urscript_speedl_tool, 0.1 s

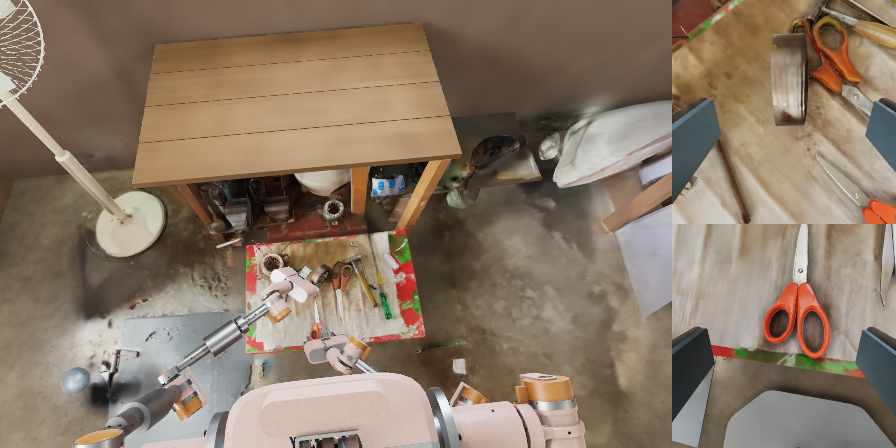R -82 1431 341, -27 83 48, 96 18 23, 78. L -121 1376 535, 35 81 46, 79 1 -61, 78. Camera 1516, -2 88 48, 100 2 0

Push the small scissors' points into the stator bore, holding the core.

speedl(in_tool([0.044, 0.004, 0.054, -0.37, 0.15, -0.25]), a=5) # right
rq_move(2) # right
speedl(in_tool([0.000, 0.000, 0.000, 0.00, 0.00, 0.00]), a=5) # left
rq_move(0) # left
